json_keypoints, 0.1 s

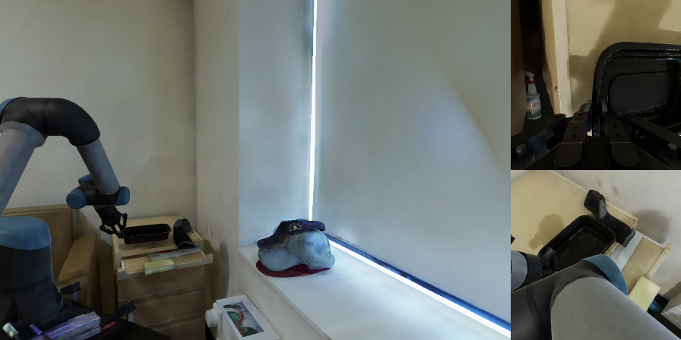R 579 355 54, 33 -25 -91, 72 -55 41, 9. Camera -392 -802 524, 89 44 -12, 45 -90 1
{"arm": {"points": [539.1, 384.7, 163.5, 568.4, 362.6, 48.3, 589.1, 346.7, 60.2]}}

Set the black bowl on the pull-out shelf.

{"arm": {"points": [545.3, 397.9, 142.0, 577.5, 373.1, 28.7, 591.9, 362.0, 37.0]}}
